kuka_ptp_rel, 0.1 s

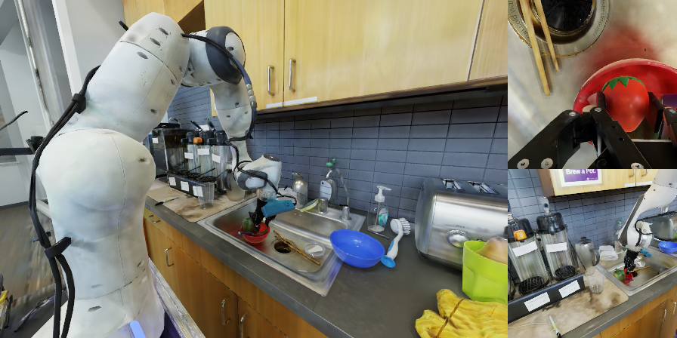R joints 6 33 4 -128 43 165 -102, 539 99 -52, 11 24 -96, -93 36 -1, 41. Camera -32 -372 367, 73 66 -19, 66 -75 -2

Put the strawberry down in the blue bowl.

PTP_REL {A1 2.12, A2 -2.79, A3 -1.59, A4 -3.20, A5 0.72, A6 1.33, A7 5.60}
GRIP(0.6)
